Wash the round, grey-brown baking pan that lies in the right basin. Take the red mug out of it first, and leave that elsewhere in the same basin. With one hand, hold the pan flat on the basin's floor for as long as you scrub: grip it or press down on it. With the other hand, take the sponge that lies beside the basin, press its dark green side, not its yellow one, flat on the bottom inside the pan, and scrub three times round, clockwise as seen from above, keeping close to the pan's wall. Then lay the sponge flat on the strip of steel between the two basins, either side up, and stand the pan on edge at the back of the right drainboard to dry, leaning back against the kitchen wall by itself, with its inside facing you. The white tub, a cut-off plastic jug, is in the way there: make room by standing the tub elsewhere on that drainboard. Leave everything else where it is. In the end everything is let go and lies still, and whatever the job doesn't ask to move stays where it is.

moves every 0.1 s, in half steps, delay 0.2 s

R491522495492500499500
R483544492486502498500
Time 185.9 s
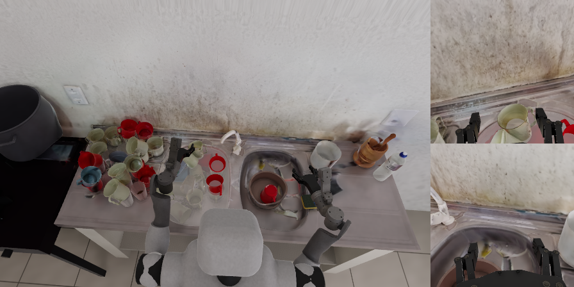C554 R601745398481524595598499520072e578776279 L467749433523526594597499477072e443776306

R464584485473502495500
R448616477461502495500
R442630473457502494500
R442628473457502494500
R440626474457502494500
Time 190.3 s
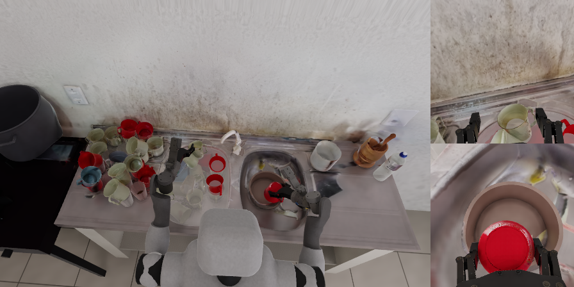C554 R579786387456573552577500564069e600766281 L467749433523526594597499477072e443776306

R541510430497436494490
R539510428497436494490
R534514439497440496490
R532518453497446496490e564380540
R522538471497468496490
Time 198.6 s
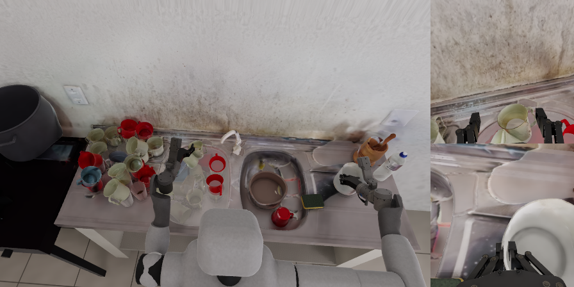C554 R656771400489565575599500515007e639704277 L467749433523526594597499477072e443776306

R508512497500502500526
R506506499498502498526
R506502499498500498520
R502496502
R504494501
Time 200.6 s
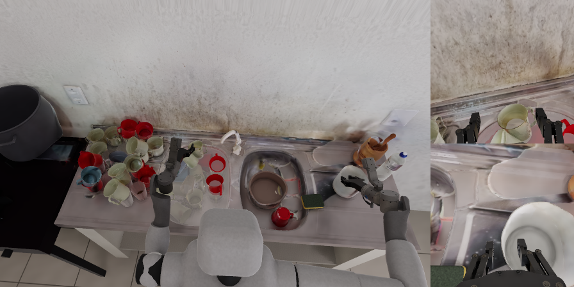C554 R656761395488567573598499518034e639703273 L467749433523526594597499477072e443776306

R444496473488448483506
R436502474487444481508
R434504476488442483505
R440516476486442484508
R447522481487442481506
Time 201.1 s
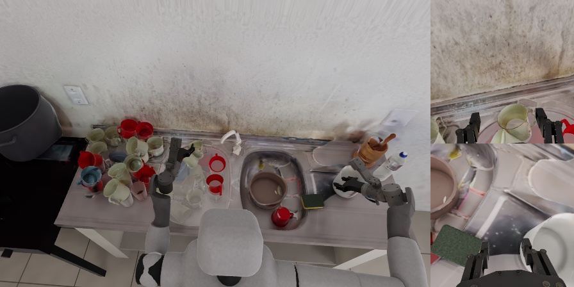C554 R643762387468578554579491560046e639703276 L467749433523526594597499477072e443776306

R453538482487442481510
R458546485486442484507
R466560486484442484511
R470566488483442482507
R472570486483444482510
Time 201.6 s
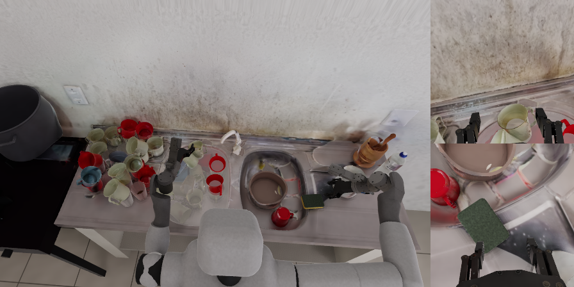C554 R632771382461589524536491593060e639704289 L467749433523526594597499477072e443776306

R472568488486444484507
R483548492490458487507
R487532496493472491500
R494516497495488495500
R496506499
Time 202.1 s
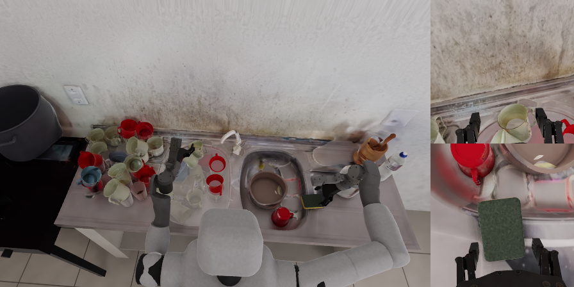C554 R627785379468595499495499600072e636704302 L467749433523526594597499477072e443776306

hold
hold
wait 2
R490518499
R486534500500498500500
R488542498
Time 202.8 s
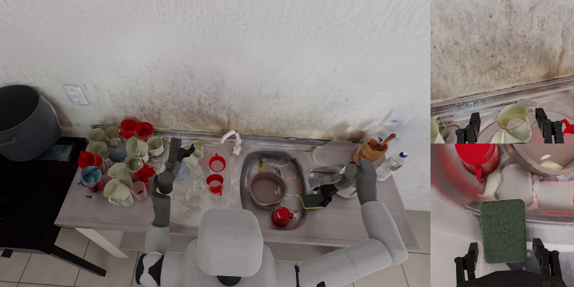C554 R627786379469595498494500600072e635704304 L467749433523526594597499477072e443776306

R494540497
R498536498
R500534498e494494515
R500520498500500500478e495490511
R504504499500500500478
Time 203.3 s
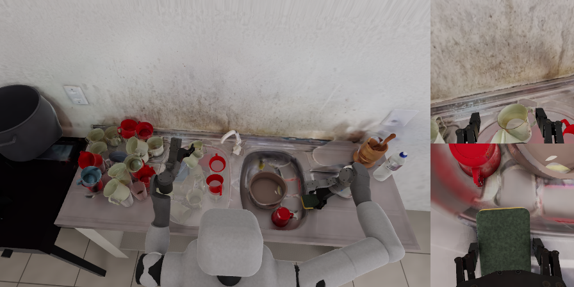C554 R624795379469595498493500600072e635706306 L467749433523526594597499477072e443776306

R503498504502500502486
R501500504502500500492
R500500502500500500492
R500500500500500500492
hold
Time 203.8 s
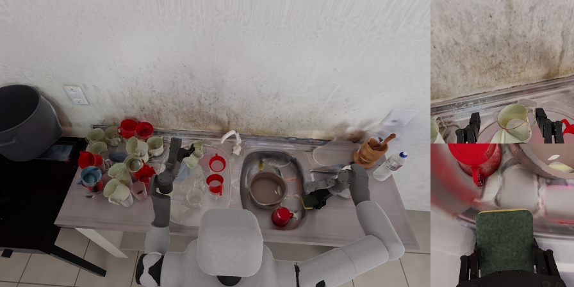C554 R624797379469595498492500600059e634704307 L467749433523526594597499477072e444776306

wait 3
R500478500 L511502492495502493500
R500454500 L520502483492506485500
R489430506 L540500466484510470500
R475418509504500501490 L554504452476514459500
R442428518529494508490 L565502445474516453500e544504494
R418444523552490513490e524492408 L563502445473514451500e497502490
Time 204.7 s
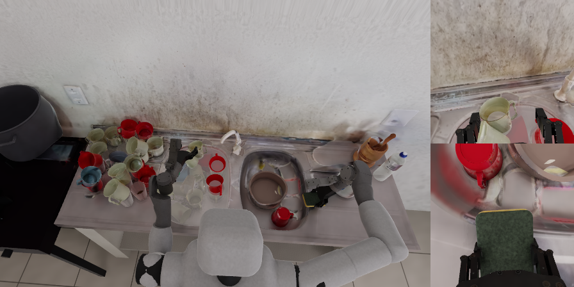C554 R623787378469595497492500600059e635702303 L474751427533531589594481472072e448777306

R391454518561488518490e521504398 L559506446472514453500
R374454521563486518490 L563512439467518452500
R365456518563484518490 L568512436467520450500e503506473
R365458520563484520490 L568514436467518450500
R365462516563486520490 L563516443467516452500
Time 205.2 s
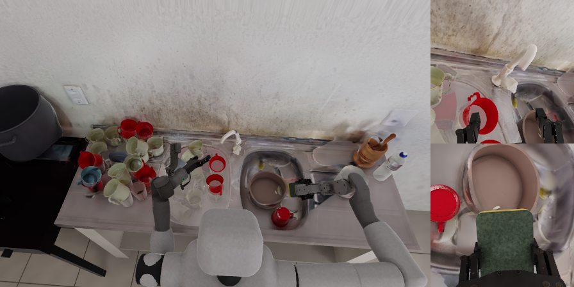C554 R595772387455578543487446583059e639703284 L494751411563530571567432469072e452778302

R366466512561486518490 L563512445469516452500e513506460
R366468512559486518490 L561514445470514454500e488506453
R365470514559484518490 L565522443470516456500
R364472512559484516490 L567518443470518456500
R366474512557486517490 L565514445470518456500e486500453
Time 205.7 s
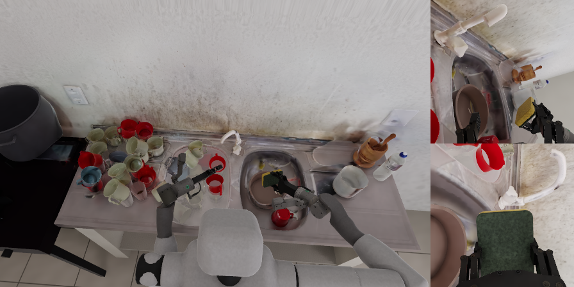C554 R562760394438532572492406534059e639705284 L510753396583514554527405485072e455779292

R398484506542488513490 L547512459478512469500e465500466
R430496503527490506490 L533518471485508482500
R471502506512496502490 L516508486493504491500
R488504504 L505504495e486500498
Le484500500
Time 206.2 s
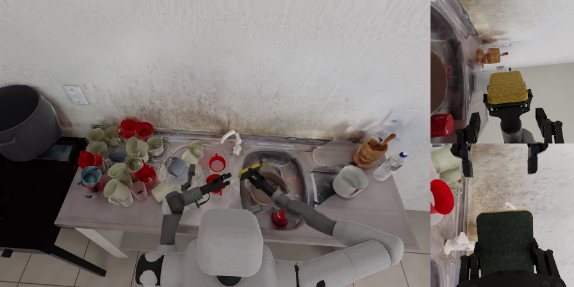C554 R540754396430500571500400500059e636707303 L521755387590500544500400500072e453779285

hold
hold
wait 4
L516500502
L531498506
L542496511e483500520
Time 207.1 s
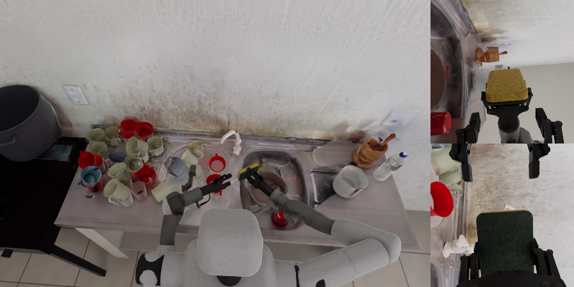C554 R540755396430500571500400500059e635707305 L522755387590500544500400500072e452779285

L542496515e469500526
L538504511
L534500514
L530498514e482498529
L526498513e472496530
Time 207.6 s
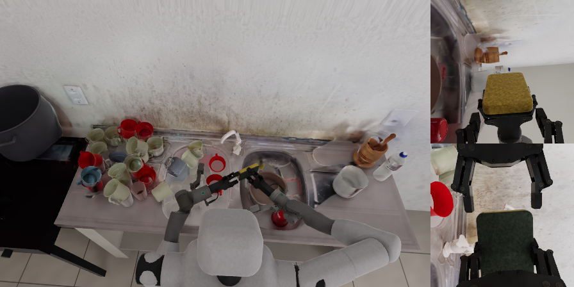C554 R540755396430500571500400500059e635707305 L532755391590501544500400500072e450779290

L515504506500502502477
L506500503500502500477
L500500502500500500485
L500500500500500500492
L500500500500500500492
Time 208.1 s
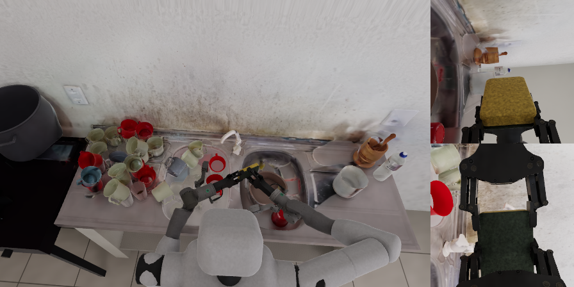C554 R540755397430500572500400500059e635707305 L535754392590500544500400500059e448779293

L500500500500500500492
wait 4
R500500498500500500514
R500500498500500500514
R500500498500500500510
hold
hold
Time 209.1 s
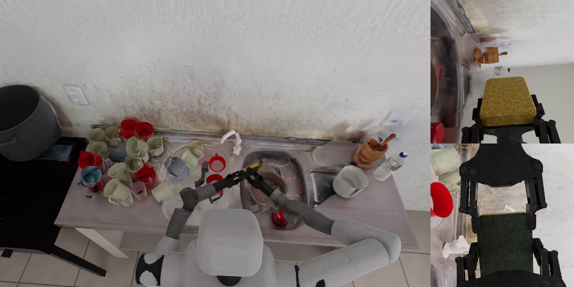C554 R539754396430500571500400500072e635707304 L535754392590500544500400500059e448779293

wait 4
R506500487500494500500
R513500474500486500500
R529500464500478500500
R539498457500472500500 Le475496507
R542500468502478500500 L500500500511500505490e467494510
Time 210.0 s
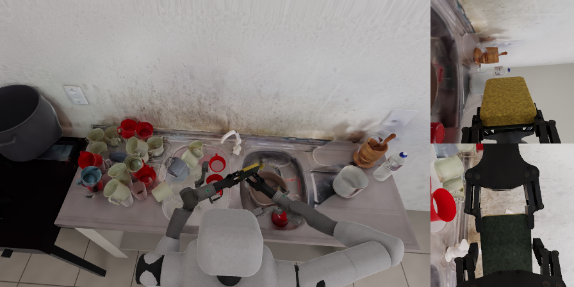C554 R541755390422500563500400500072e636707301 L535754392590500544500400500059e447779294

R538498481502484500500 L502500500519500510490
R521500493500492500500 L502498498539500519490
R510498503 L502496498558500529490
L501494496567502531490
L503494496571504535490
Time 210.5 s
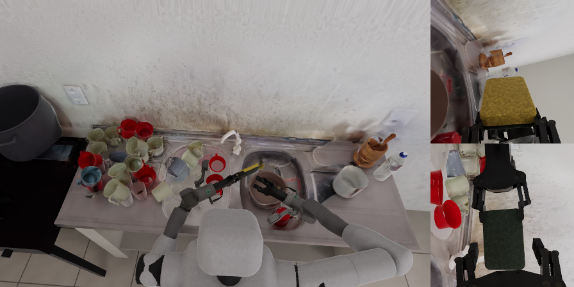C554 R548755385415500553500400500072e638705296 L535755393589501545515405473059e440777296

L501496496573502535490
L503494494573502535490
L505498491571504537490
L505496491573504537490
L503496494573504535490
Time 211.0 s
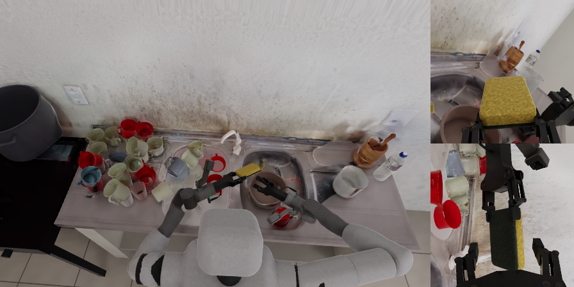C554 R548755385415500553500400500072e638705296 L535754393589501545540451422059e428772301

L505498491573504535490e468478516
L503500492573502535490e472480516
L503500492571502535490
L503498492571504537490
L505498491571504537490
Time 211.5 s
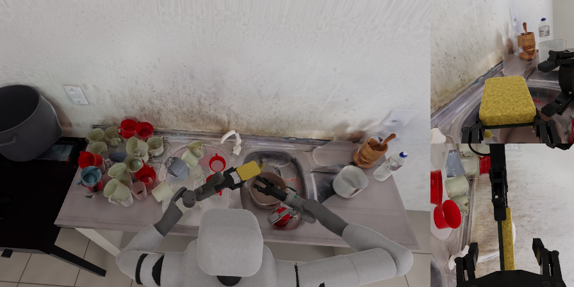C554 R548755385415500553500400500072e638705296 L535754393589500546544525414059e419766307

L505500491573504537490
L503502492571504537490
L501504494571502537490
L501504494571502537490
L503506492565504534490
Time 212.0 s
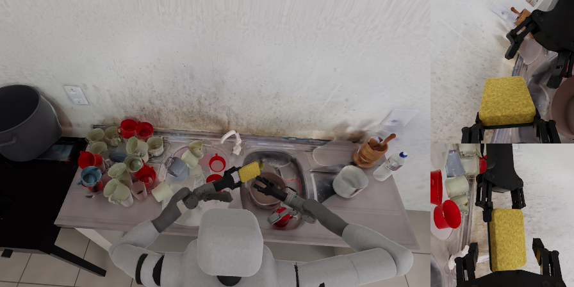C554 R548755385415500553500400500072e638705296 L535753393589500546524586454059e413761312

L501506494561504532490
L499508496544502524490
L499508496526502515490
L499508496511502509490
L499508496
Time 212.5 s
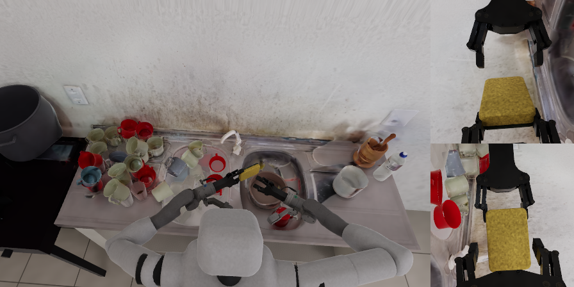C554 R548755385415500553500400500072e638705296 L535753393589499545502600499059e410757315

L501508496
L501506496
L501506496
L499504496
L500504498
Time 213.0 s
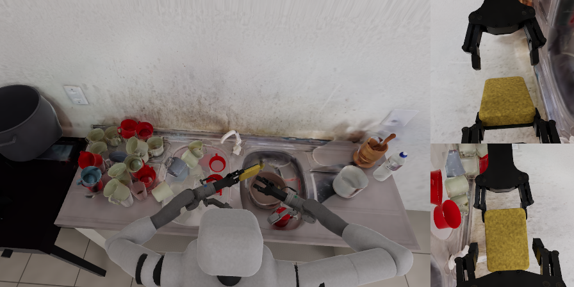C554 R548755385415500553500400500072e638705296 L535754392589500545500600501059e410757315

hold
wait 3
R491500511
R481500521
R475498525
R477500525
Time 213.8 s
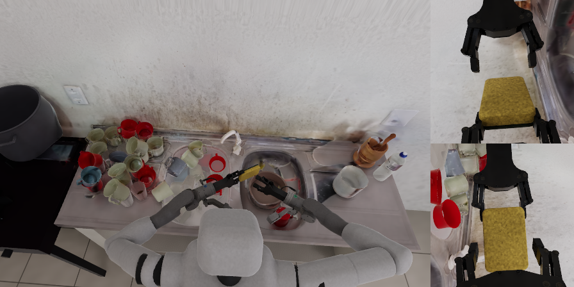C554 R547754386415499553501400500072e637705297 L535754392590500544500600500059e410757315

R479502525
R481504523
R483504520
R484502518
R489502510500500500478
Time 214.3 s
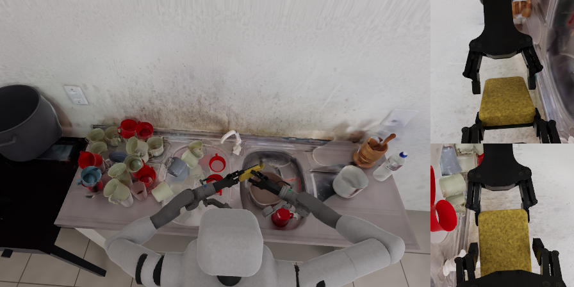C554 R542754393415499553501400500072e635706305 L535754392590500544500600500059e410757315

R494502503500500500478
R496500503500500500485
R496500501500500500492
R496500501500500500492
R498498500500500500492
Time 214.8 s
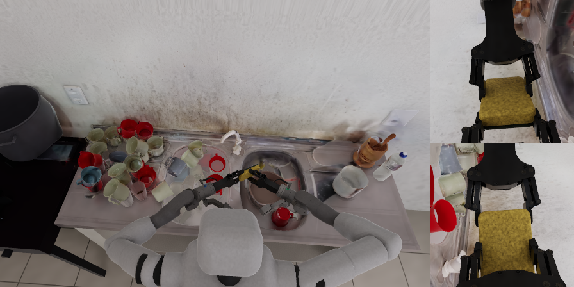C554 R541755394415500553500400500059e634706307 L535754393590500544500600500059e410757315

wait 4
L502500498500500500514
L502500498500500500514
L502498498500500500510
hold
hold
hold
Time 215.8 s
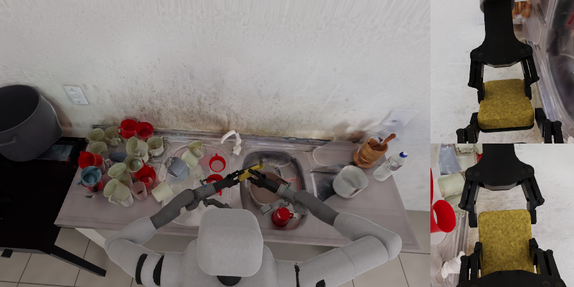C554 R541754394415499553501400500059e634706307 L535754392590500544500600500071e409756314

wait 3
R519502510 L481500492
R541502521 L463500483
R558504527496504503490 L453508482496500501500
R562508526493508505490 L453512482496498499500
R555516519478524515490 L478524499479488497500
R548522512465540523490 L502534512461480497500
